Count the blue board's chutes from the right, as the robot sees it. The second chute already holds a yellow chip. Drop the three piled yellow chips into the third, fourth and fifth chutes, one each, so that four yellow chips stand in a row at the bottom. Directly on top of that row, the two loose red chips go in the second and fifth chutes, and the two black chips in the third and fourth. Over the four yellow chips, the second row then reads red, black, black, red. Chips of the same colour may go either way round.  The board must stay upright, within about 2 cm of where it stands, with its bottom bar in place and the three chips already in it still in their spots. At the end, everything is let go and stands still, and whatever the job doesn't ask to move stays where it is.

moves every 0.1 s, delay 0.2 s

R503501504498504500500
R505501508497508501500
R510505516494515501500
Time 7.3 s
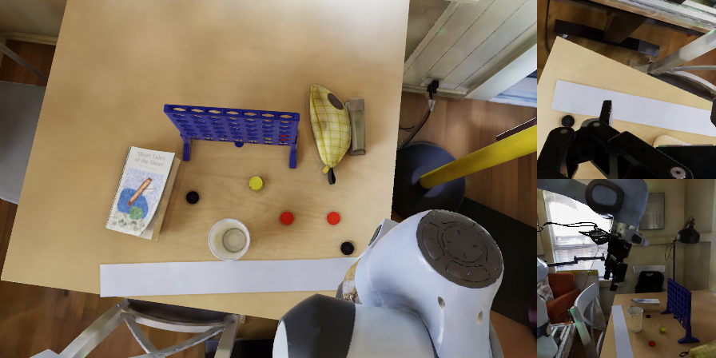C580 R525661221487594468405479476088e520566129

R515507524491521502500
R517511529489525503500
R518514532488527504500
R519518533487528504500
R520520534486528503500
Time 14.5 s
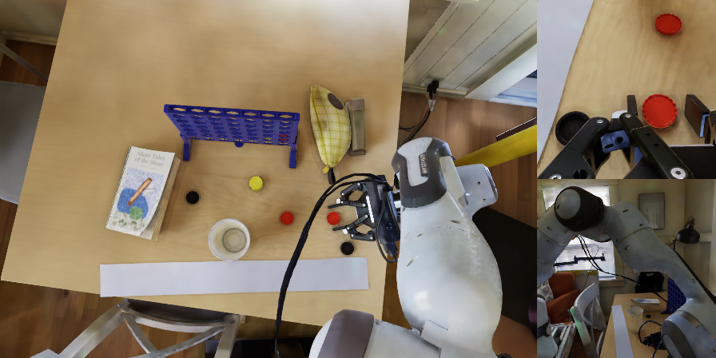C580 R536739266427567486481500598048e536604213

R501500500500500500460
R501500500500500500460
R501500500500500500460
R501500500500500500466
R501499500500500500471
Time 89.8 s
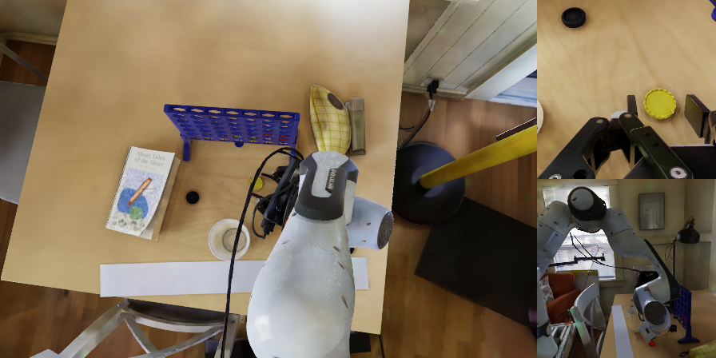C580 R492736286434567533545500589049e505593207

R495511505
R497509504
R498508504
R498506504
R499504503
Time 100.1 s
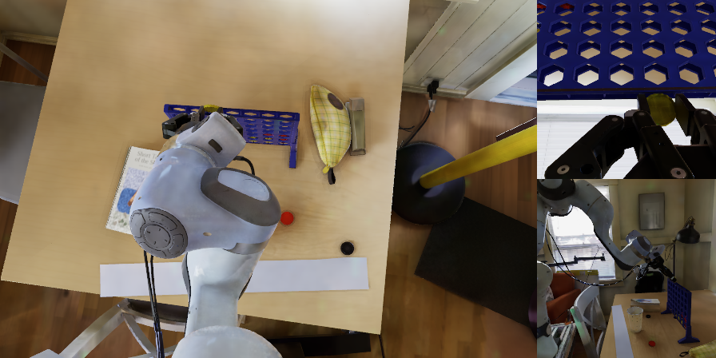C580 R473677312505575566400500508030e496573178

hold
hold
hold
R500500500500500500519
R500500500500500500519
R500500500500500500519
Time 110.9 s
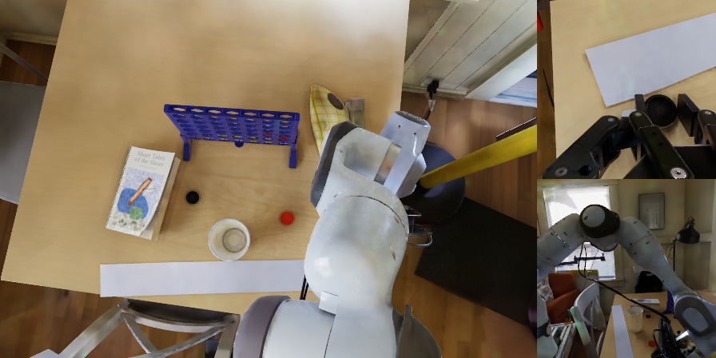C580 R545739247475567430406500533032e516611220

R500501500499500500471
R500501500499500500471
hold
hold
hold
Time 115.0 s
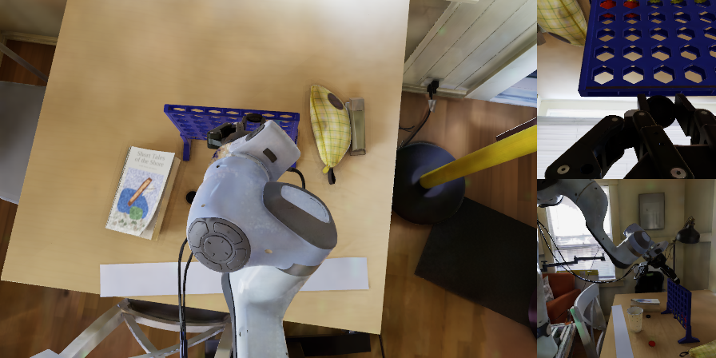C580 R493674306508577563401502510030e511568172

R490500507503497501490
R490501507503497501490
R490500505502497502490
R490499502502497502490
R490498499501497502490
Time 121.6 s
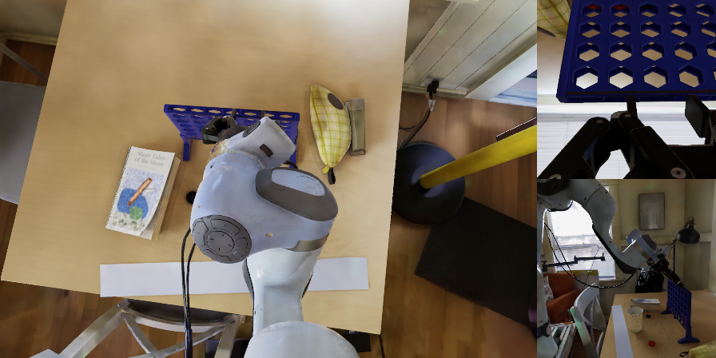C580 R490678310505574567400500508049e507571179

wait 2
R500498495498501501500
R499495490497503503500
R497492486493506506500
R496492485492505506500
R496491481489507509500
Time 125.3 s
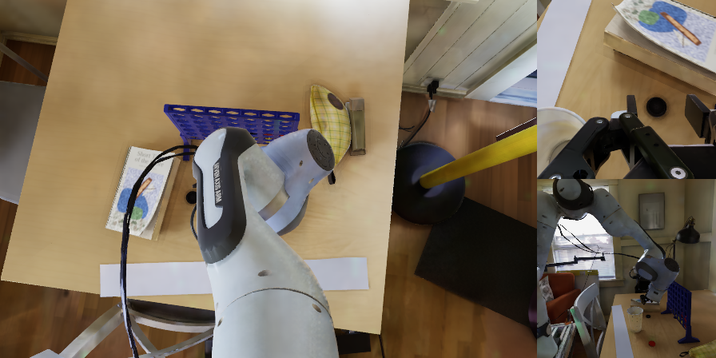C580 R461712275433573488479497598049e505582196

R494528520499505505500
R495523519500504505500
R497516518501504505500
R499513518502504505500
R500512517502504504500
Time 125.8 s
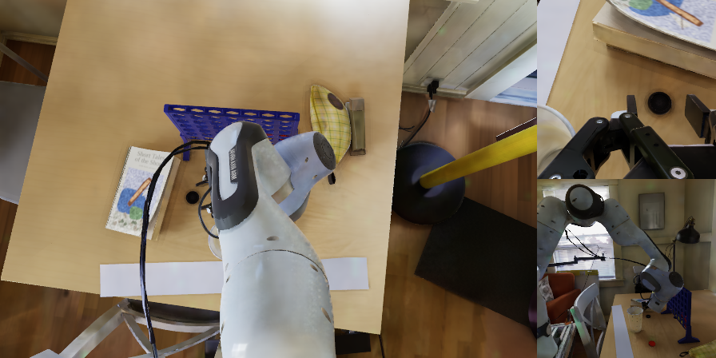C580 R460722277429569486484503599049e504589204

R500512517502503504500
R500513516502503504500
R500514516503503504500
R500514516503503504500
R500511515502504504500
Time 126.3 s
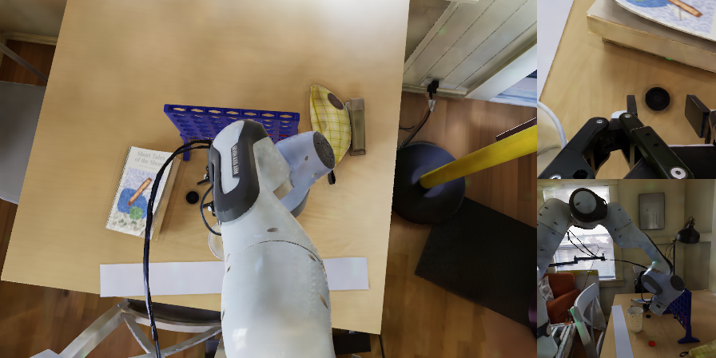C580 R460725278429569486484503599049e504591206

R500508515502504504500
R500506515502504504500
R500504515503503504500
R499504514503503503500
R499504514503503503500
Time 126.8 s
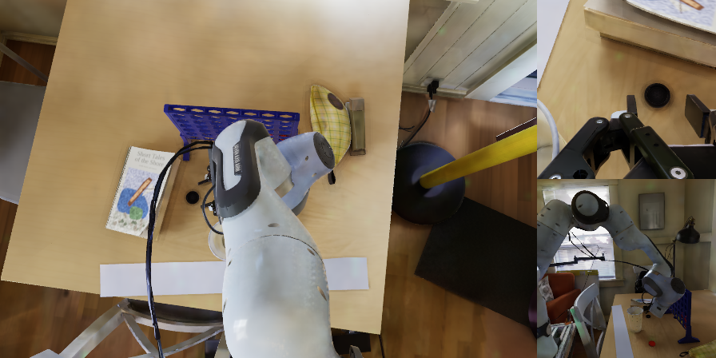C580 R460727279429569486484503599049e504593207

R500505511502503503500
R501505508501502502500
R501504505
R500502502
hold
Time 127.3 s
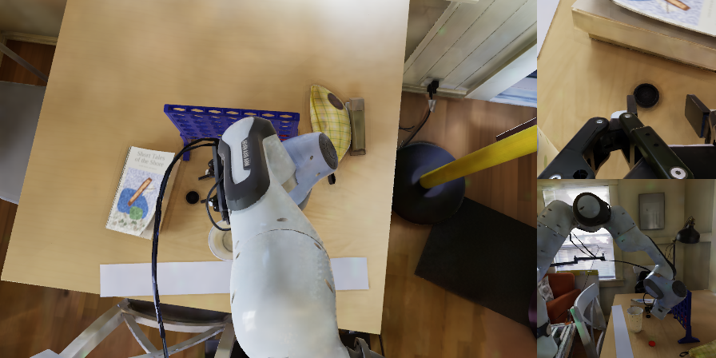C580 R460728282426566490487501599049e506595209

R499498499
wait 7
R491506498
R484512498500499499500
R479516498500498499500
R481521496500497499500
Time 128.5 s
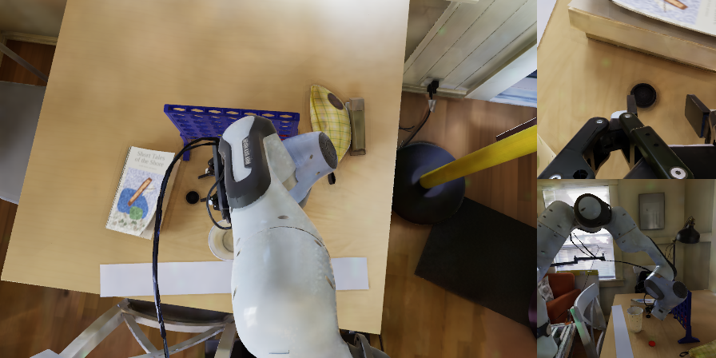C580 R459728282426566490487501599049e506596210

R485523496500496499500
R490522498500497500500
R494519500
R495517502501498500500
R494515502
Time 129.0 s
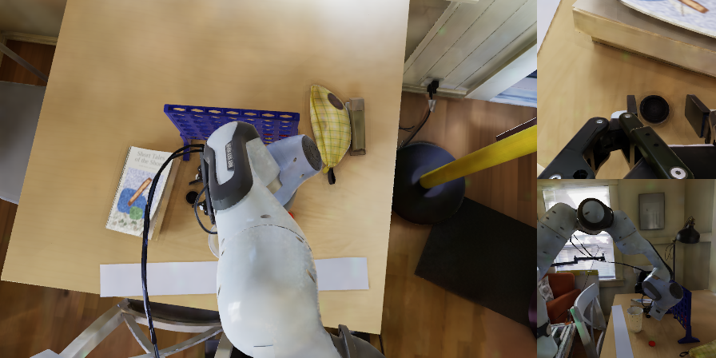C580 R454733279427567486483501599049e503598211

R493514502501498500500
R493514502
R494514502501498500500
R494514501501497500500
R495512502
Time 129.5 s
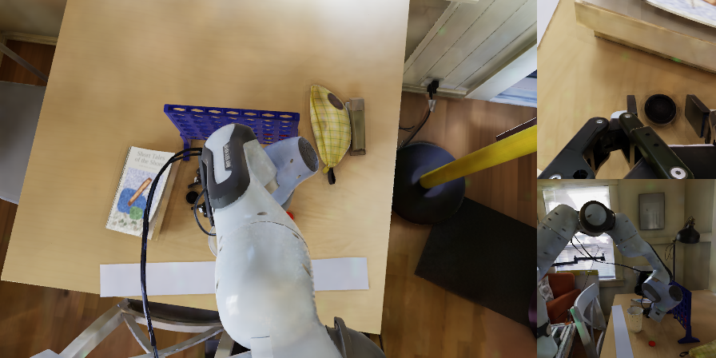C580 R453736278427567485481501598049e503600212

R496510502
R497509503
R498508503
R498507503
R498507502
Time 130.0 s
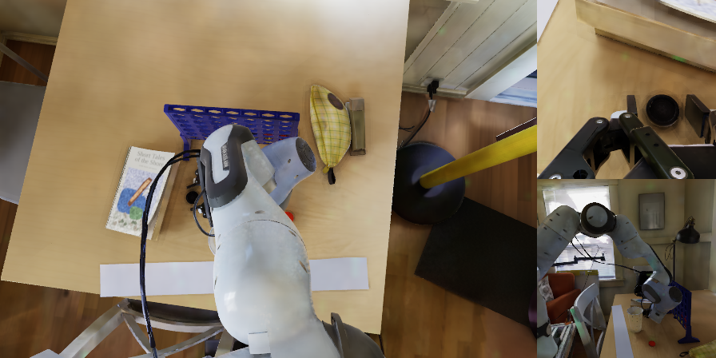C580 R452737278427567484480501598049e502601213

R498507502
R499506501
R499503501
hold
hold
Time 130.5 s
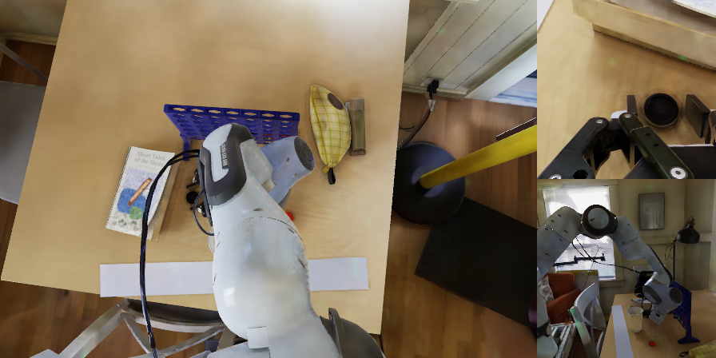C580 R451739279427567484479501598049e502602214

hold
hold
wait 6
R501499498500500500460
R501499499500500500460
R501499499500500500460
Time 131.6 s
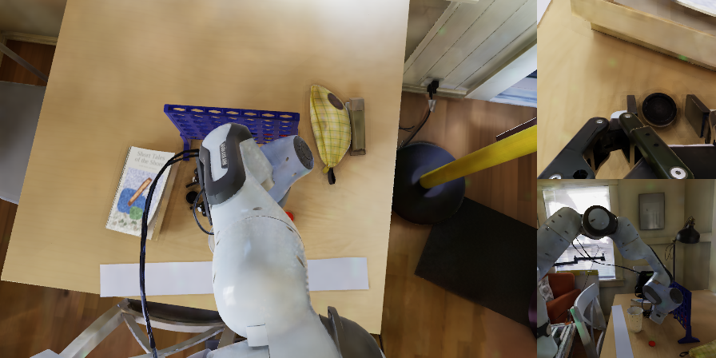C580 R451739279427567484479500598045e502603214

R501500498500500500466
R501500498499500500471
R501500498499500500471
R501500498499500500471
R501500498
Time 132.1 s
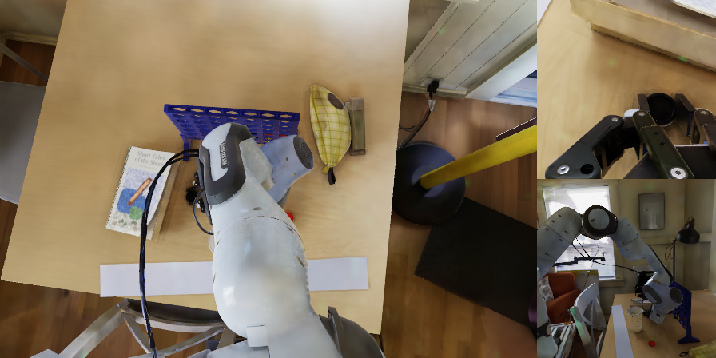C580 R451739279427567484479500598030e502602214

R501500498
R501500498
R501500498
R501494499501499498490
R501488500503497497490
R502480502509494492490
R501473505514491488490
R500467505518488486490
R500464503519486485490
R503463502520485484490
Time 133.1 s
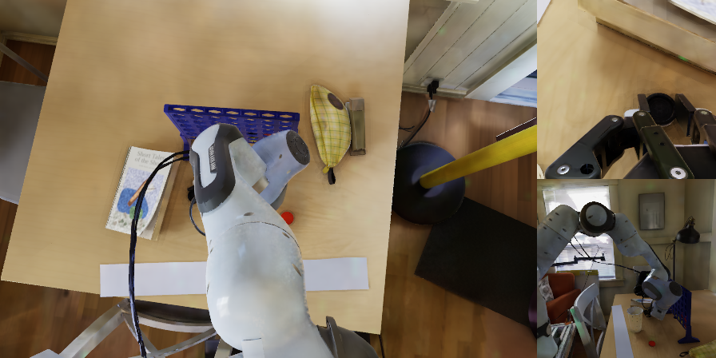C580 R453736280434573484472495596030e501598211

R507464502520485484490
R510463502520485485490
R511462502520485485490
R514458503519485485490
R515455504519485485490
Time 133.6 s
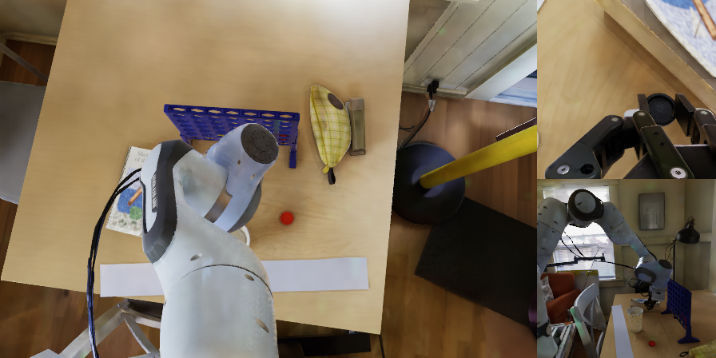C580 R453724282453588493452482586030e496587199

R518447506519486486490
R521440507518486486490
R525434509517487487490
R527431511516488488490
R528433513517488488490
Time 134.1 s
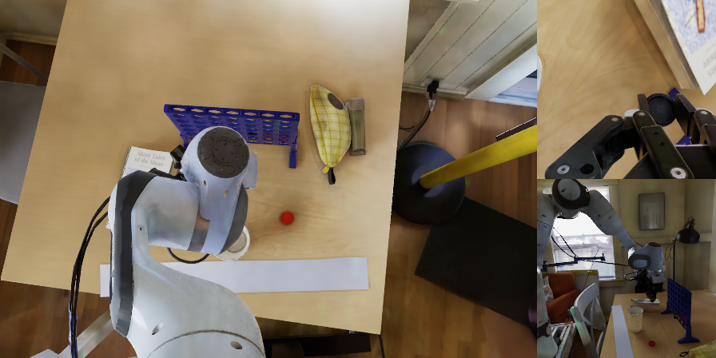C580 R461705286474596509430475567030e498577185

R528437514517488488490
R524448514518487487490
R521456514518487487490
R518465515518486486490
R516471515518486486490
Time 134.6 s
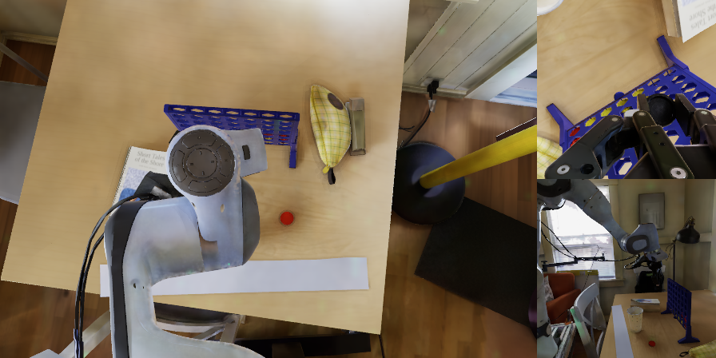C580 R471684292488596525417476550030e504570174

R515476517518486486490
R514480519518486487490
R513484521518486487490
R512488522517486487490
R508492517512490491490
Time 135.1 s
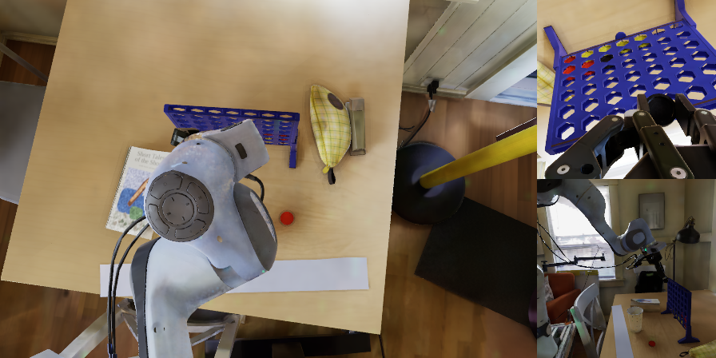C580 R477674299500589546405486528030e508568170

R506496518511492492490
R504498520510492492490
R504500521510493492490
R503500521508494493490
R502499523506497495490
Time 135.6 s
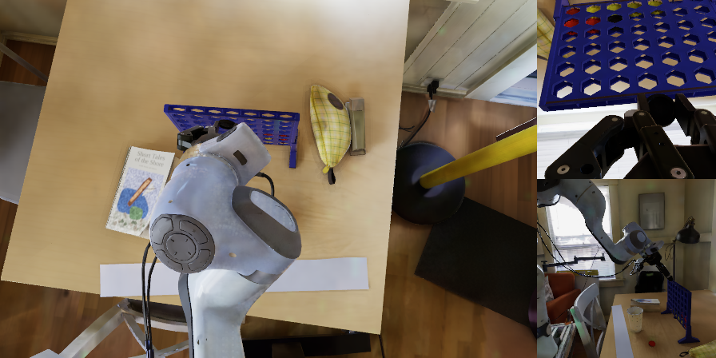C580 R480673303504580560401495513030e509568171

R501498524505498497490
R500498525504499497490
R501499525504499497490
R501498524504499498490
R501497521503499498490
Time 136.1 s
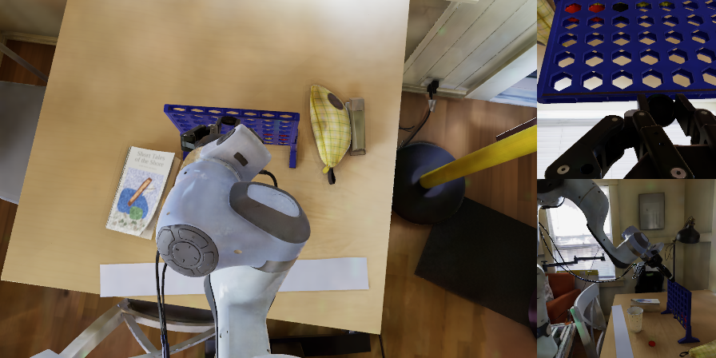C580 R481674305505576564400499509030e507569173

R501496519503500498490
R501495517
R501494515
R501494515
R501494514
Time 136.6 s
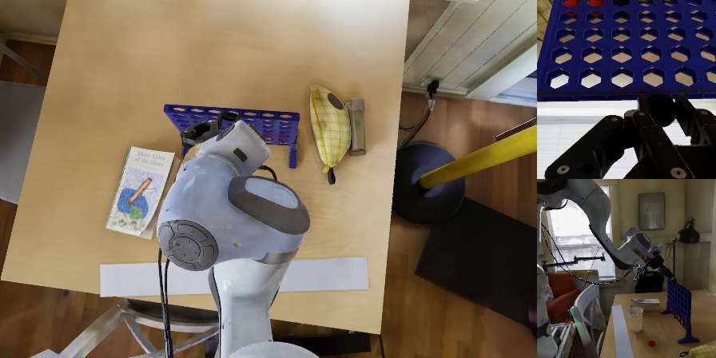C580 R481675307505576565400500508030e506570175

R500496513
R500498509
R500500505
hold
hold
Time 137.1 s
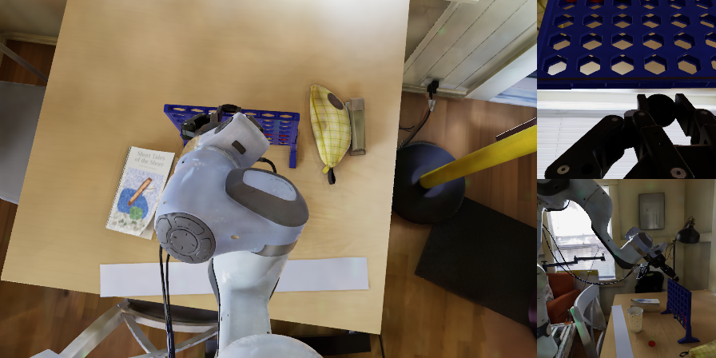C580 R482674311506574567400501508030e505570177

hold
R500499498
R500499498
R500499498
R500499498
R500499498
R500499498
R500499498
R500502498
R500505498
R500507499
R500509499
R501511499
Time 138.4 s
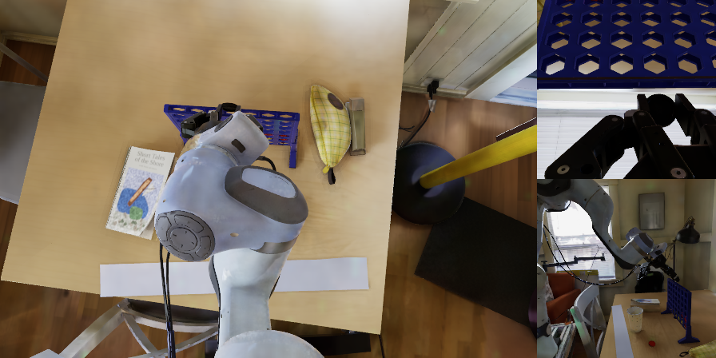C580 R481674311506574567400501508030e504571177

R501511500
R501511500
R500508501
R500506501
R500505501
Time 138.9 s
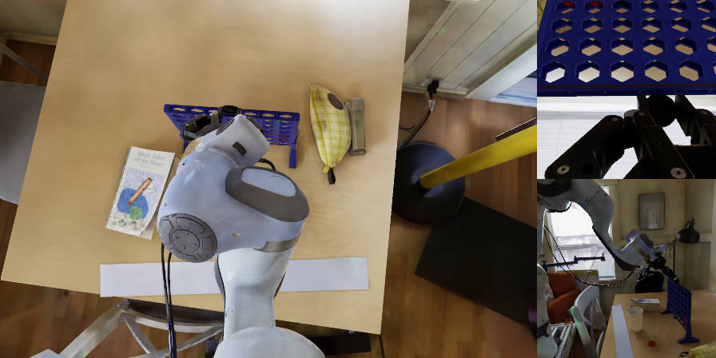C580 R482676311506574567400500508030e503571178

R500504501
R500504501
R500503502
R500503502
R500503502
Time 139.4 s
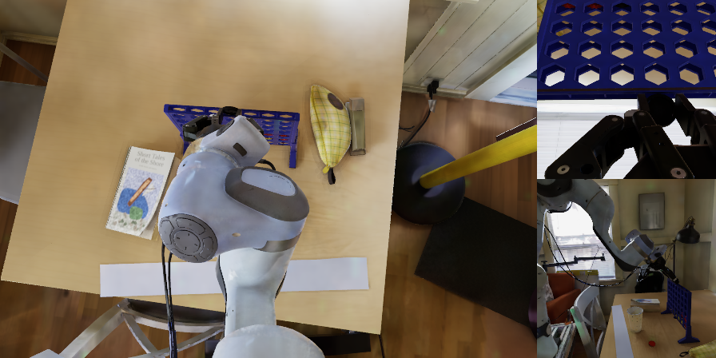C580 R482677311506574567400500508030e503572178

R500503502
R500503501
R500503501
R500503500
hold
R499497500
R499497499
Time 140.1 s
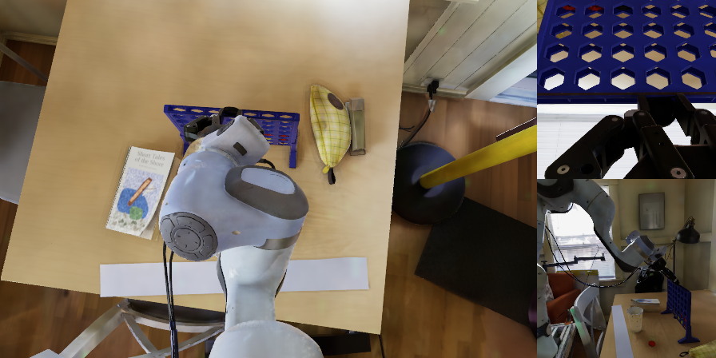C580 R482678311506574567400501508030e502572179

R499497499
R499497499500500501519
R499497499500500501519
R499497499500500501519
R500497499500500500511
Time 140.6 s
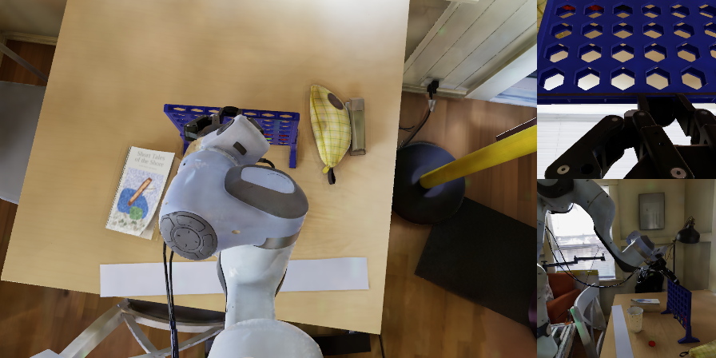C580 R482678311506574567400501508034e502572180

R501497499
R501497499
R501497499
hold
hold
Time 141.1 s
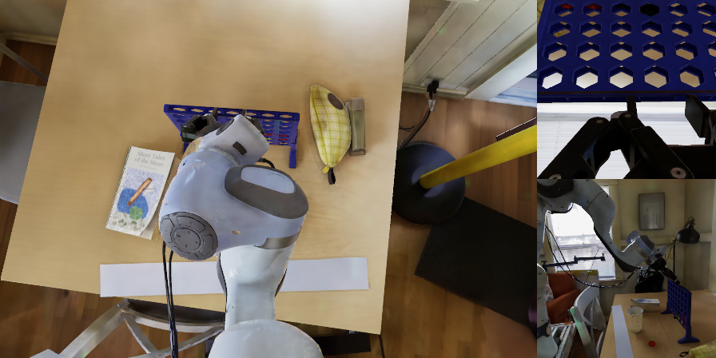C580 R481678311506574567400500508049e502572179

R501501499
R501502499
R501502499
R501499493498501501500
R501496488496502503500
R503494480492507507500
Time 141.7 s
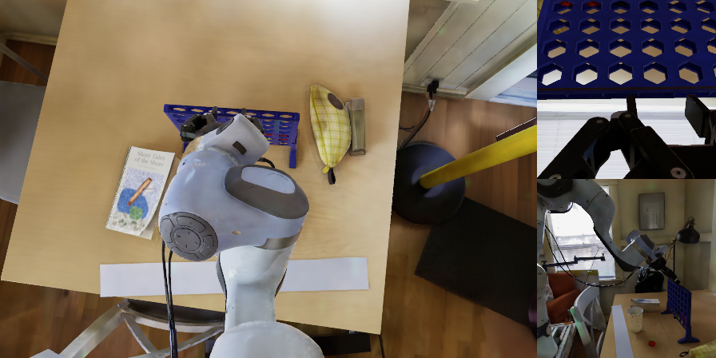C580 R481677311505574567400500508049e503572179

R506491474488510511500
R509492470486512513500
R511494467485513514500
R514499466484513515500
R516502467484514515500
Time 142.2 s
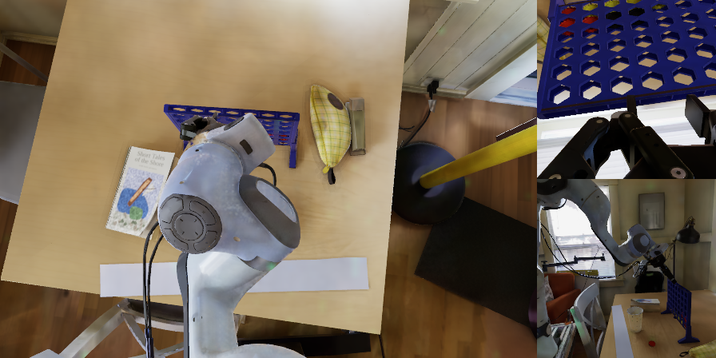C580 R482675306503582557403490520049e507569174

R518505469484514516500
R519507471485514516500
R521511472485514516500
R523514473485515515500
R526518472486515514500
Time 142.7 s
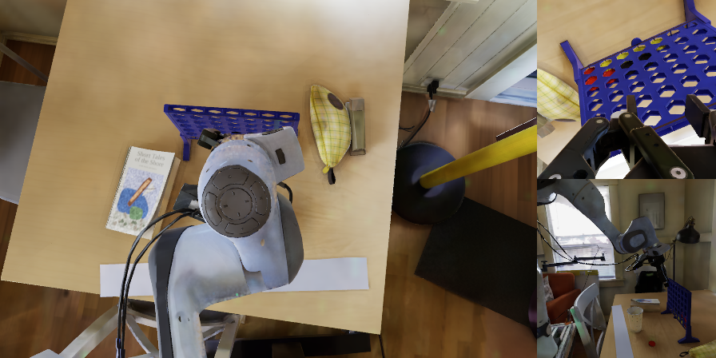C580 R487677294493592538412477541049e511567168

R529522472486514514500
R525518479490511511500
R527520480491510509500
R528522480492510508500
R529525480492510508500
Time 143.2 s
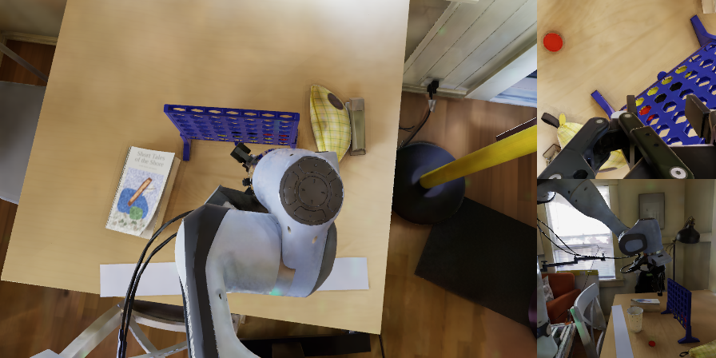C580 R496686283480595522426470560049e514566167

R532529480491510508500
R533533481491510508500
R532534484491510508500
R532538486489512509500
R532540487487513510500
